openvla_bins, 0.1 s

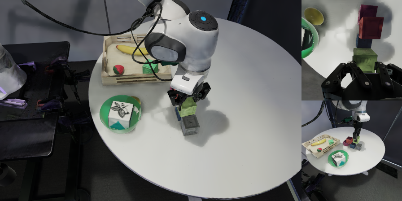R 124 18 808, 1 58 81, 97 -21 14, 48. Camera 783, 1 -59 -80

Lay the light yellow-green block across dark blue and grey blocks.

129 128 130 128 129 128 24
